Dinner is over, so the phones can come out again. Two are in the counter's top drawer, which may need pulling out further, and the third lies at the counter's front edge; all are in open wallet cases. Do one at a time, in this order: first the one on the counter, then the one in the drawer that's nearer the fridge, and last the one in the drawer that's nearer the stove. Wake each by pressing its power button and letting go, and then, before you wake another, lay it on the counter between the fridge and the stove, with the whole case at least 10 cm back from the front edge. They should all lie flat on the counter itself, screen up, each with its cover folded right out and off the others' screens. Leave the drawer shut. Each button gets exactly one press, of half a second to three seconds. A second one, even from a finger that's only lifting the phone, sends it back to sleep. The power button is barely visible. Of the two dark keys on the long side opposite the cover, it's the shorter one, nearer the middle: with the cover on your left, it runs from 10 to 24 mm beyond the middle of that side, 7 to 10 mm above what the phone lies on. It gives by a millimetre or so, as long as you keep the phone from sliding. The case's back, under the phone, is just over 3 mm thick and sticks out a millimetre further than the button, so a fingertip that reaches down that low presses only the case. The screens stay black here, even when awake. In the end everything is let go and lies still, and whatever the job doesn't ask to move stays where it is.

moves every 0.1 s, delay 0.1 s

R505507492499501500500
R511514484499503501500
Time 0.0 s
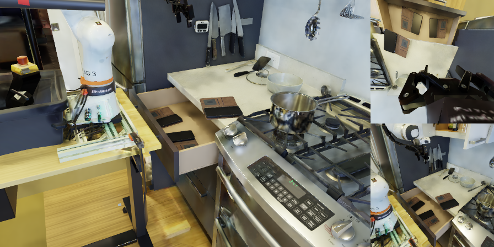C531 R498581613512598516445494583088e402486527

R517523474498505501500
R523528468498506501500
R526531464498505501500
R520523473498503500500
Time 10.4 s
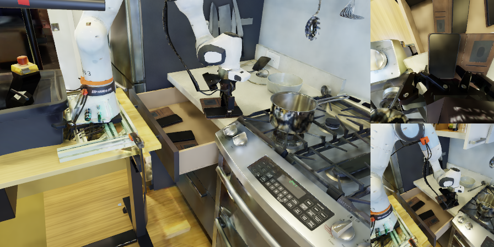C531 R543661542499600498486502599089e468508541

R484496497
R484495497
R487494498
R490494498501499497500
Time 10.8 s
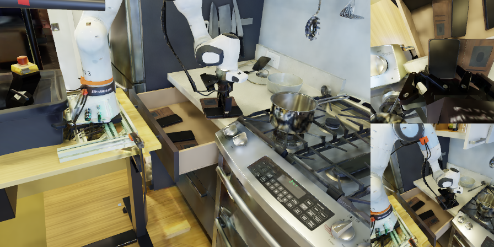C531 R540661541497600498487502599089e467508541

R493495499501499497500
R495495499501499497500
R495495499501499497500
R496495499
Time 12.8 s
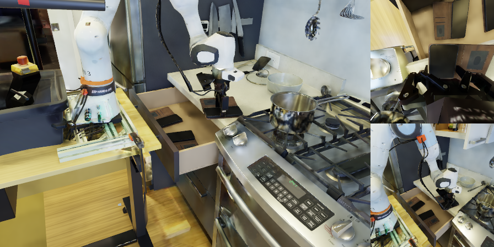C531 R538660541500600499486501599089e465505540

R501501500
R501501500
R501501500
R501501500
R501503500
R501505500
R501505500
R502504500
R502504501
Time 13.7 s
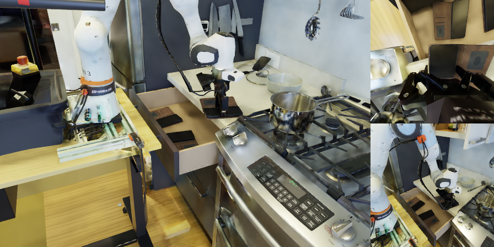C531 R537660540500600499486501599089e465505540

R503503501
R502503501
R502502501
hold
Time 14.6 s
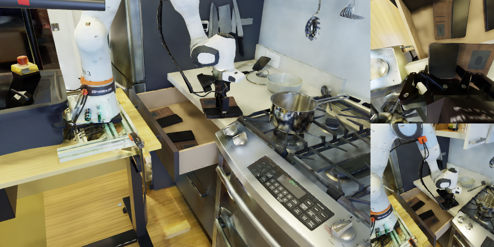C531 R538661541500600499486501599089e466506540

R499499500500500500473
R499499500500500500477
R499500500499500500484
R499500500499500500484
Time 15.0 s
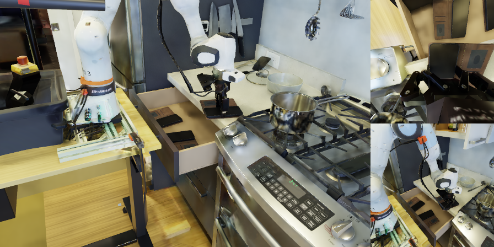C531 R538661541500600499486501599078e465506540

R499500500499500500484
hold
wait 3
R499486500
R500472500
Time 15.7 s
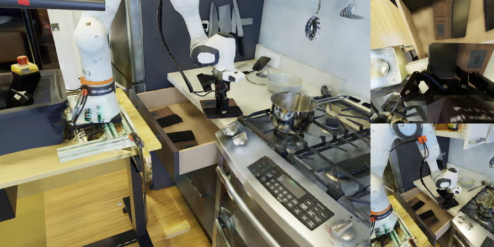C531 R538661541500600498486502599078e465506540

R514468504500497500490
R527464508500494501490
R533465508501494500490
R541471508501492500490
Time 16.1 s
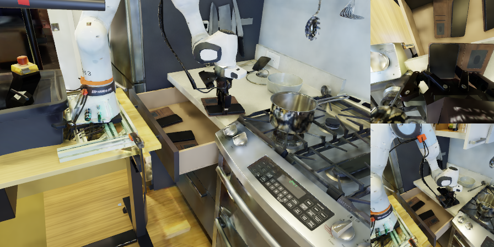C531 R541657543500600498483502599078e465506541

R545479508500490501490
R548486509500489501490
R552492510500488501490
R555495511500488501490
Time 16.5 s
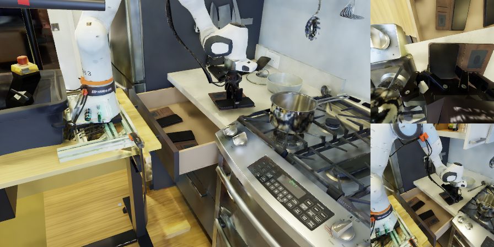C531 R553652546501600498475502597078e466507542

R555497510500488501490
R555498509501489501490
R552498507501489501490
R547498505501491501490
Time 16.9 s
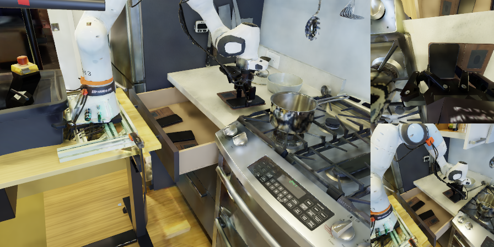C531 R566653551502600498465503594078e473514543

R536503502500493501490
R527507500500495501490
R519508499501496502490
R514506498501496502490
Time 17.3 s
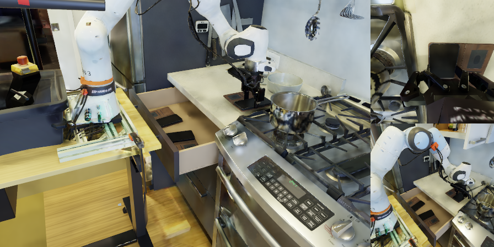C531 R574657553502600498460503592078e478521544

R511503497501497501490
R510500497
R508497497
R508499497
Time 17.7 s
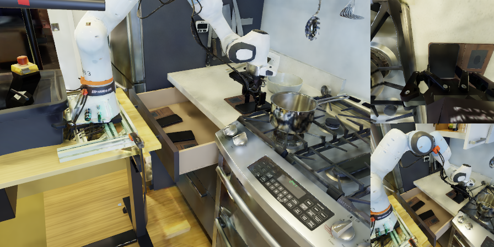C531 R575661553501600497459503591078e480525544

R508502497
R508503497
R508503497
R508503497
R508503497
R508503497
R508503497
R508503497
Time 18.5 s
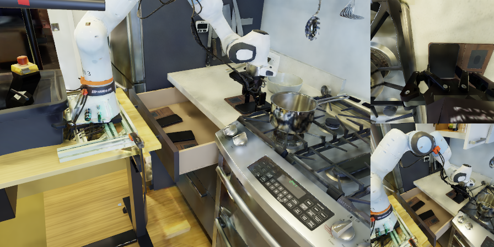C531 R575661553501600498459502591078e481525544

R508503497
R508503497
R504502499
R500501500
R500501500500498500514
R500501500500498500511
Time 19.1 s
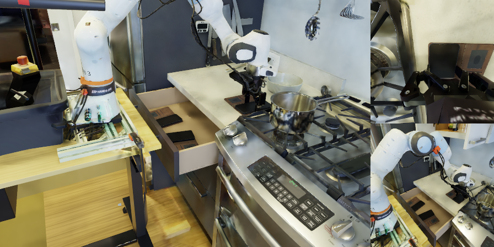C531 R575661553501600498459502591078e481525543

R500501500500498500511
hold
hold
R501500498
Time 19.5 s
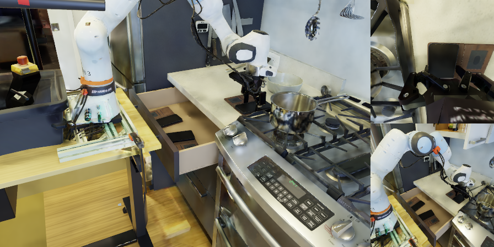C531 R575661553500600498458502591089e481525543

R501500498
hold
hold
hold
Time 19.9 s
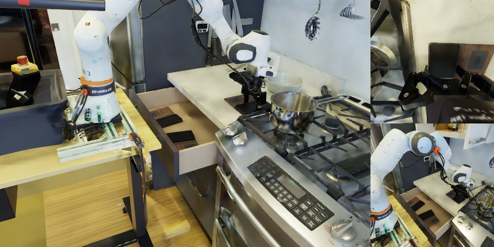C531 R575661553501600498458502591089e481525543

hold
R500484501
R500469501
R484458507
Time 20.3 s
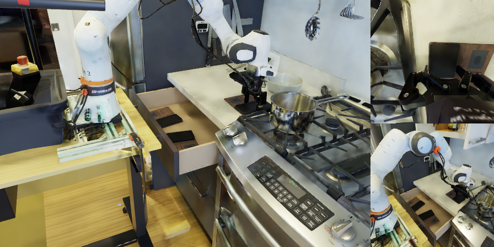C531 R576660553501600498457502590089e480524543

R466451512
R448461516500499502500
R436473518
R431484518
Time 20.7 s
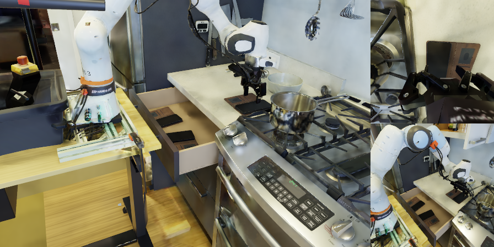C531 R573651557503600499455502590089e476518543

R445491512
R447493510499501500500
R448493510
R444493512
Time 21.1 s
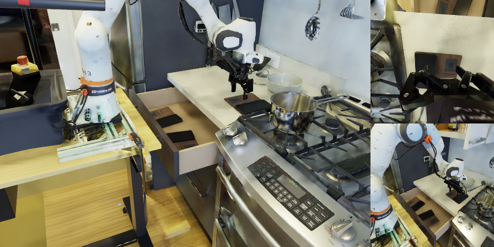C531 R560650562501600499454501589089e469511545

R453491509
R451490510500501500500
R450490511
R445491512500501499500
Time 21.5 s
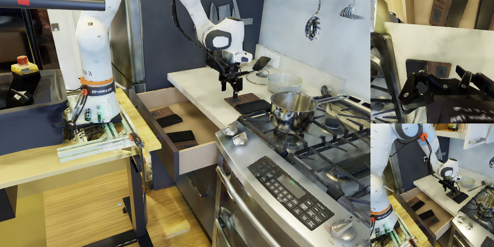C531 R549650567501600500452501588089e464506546

R454491509
R452491509
R450491510
R446491511499502499500
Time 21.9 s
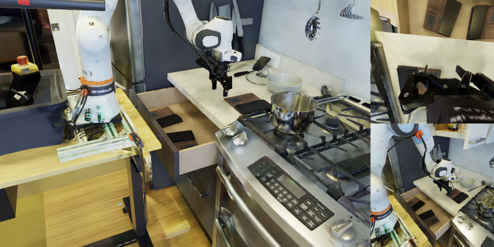C531 R538651571501600500451501587089e459503547

R455491508
R454491509500501499500
R452491509
R448491510
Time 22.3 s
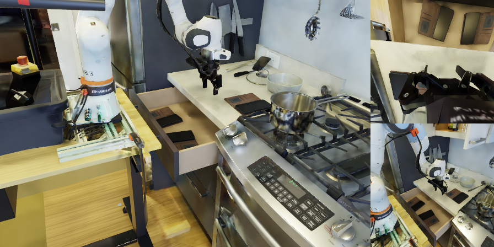C531 R527651576502600500450501586089e454500548

R456491506
R455491507500502499500
R453491508
R448492510500501499500
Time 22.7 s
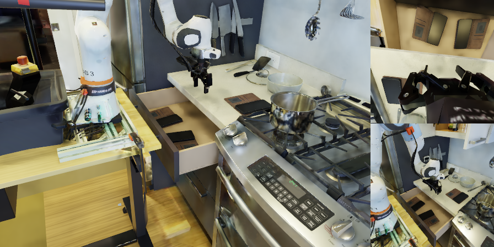C531 R516651581502600500449501586088e449497549

R457492507
R456492507
R455491507
R450492509500502499500
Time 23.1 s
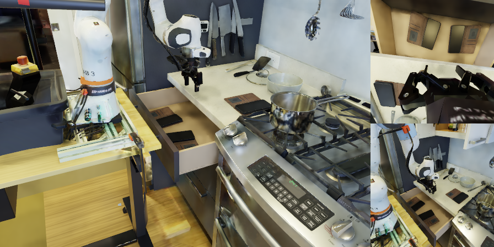C531 R505651585502600500447501585088e445495549

R458492506
R457494507
R456495507
R452497509500502499500
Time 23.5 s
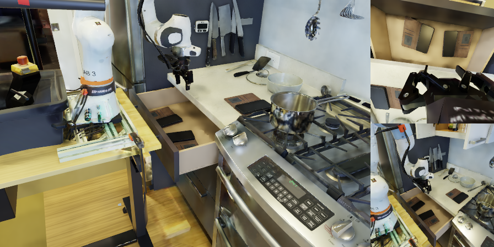C531 R494651590502600500446501584088e441493550

R461497505
R464505505
R467514505
R466523507500502499500
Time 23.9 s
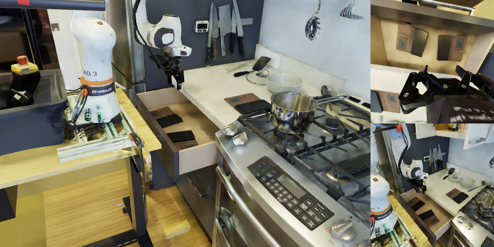C531 R484653595503600500445501584088e439493552

R473521503
R481530501499503500500
R490537499499504500500
R494545500499504500500
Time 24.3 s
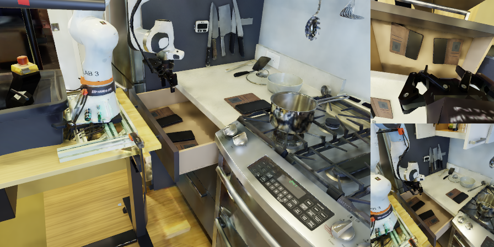C531 R476659598503600501444501583088e441496558

R497538500499503500500
R500542501499503500500
R503544501499503499500
R504548501499503499500
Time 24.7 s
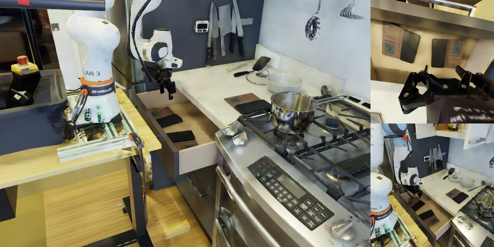C531 R474670599503600502445500583088e447504568

R504539500498503499500
R504542500498503499500
R506543501498504499500
R506545501499504499500
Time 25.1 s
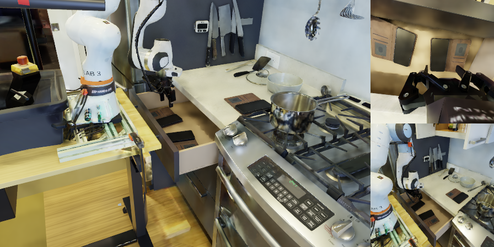C531 R473682600502600501444500583088e452515577

R506537499499504499500
R506534498499504498500
R506530498499504498500
R506526498498504498500
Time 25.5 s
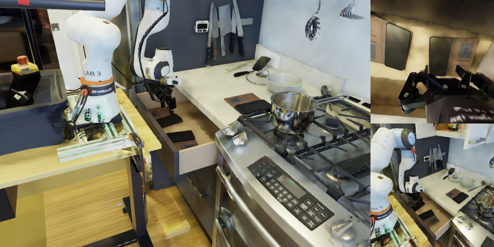C531 R474693601502600502444500583088e457525583

R506521498498504498500
R506517497498504498500
R507514497499504498500
R506512496499504498500
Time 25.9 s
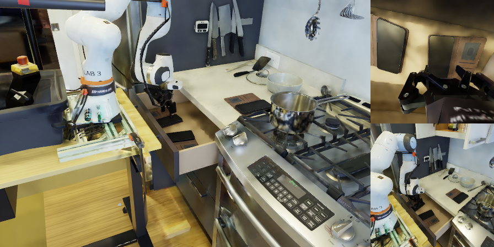C531 R474699602502600501444500583088e458531587

R506511495499504498500
R506510494498504498500
R506510494498504498500
R506508495498504498500
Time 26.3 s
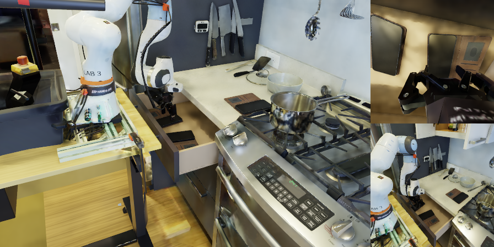C531 R474702602502600502444500583088e459535588

R505505495499504498500
R505502495499504498500
R505500494499504498500
R505499494498504498500
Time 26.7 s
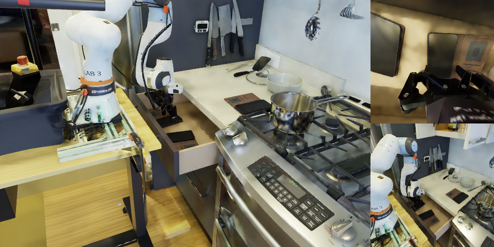C531 R474704603502600502444500583088e460537589

R505499494498504498500
R504499494498503499500
R502499495
R501499495
